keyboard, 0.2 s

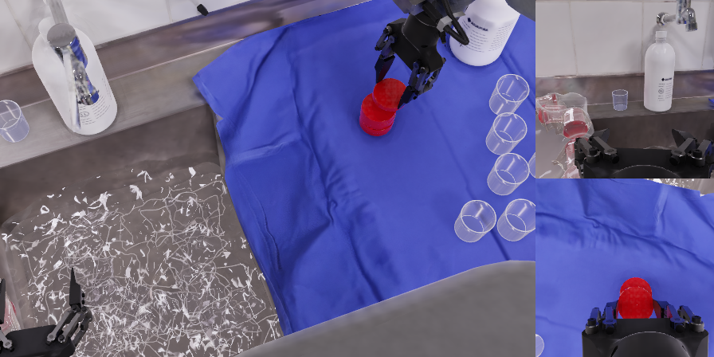R 182 896 531, -16 98 -12, -57 0 82, 51. L -297 881 245, -16 27 95, 99 -1 17, 89. Camera 978, 0 92 40, 100 0 0

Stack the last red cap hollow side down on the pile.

R> r1 x42
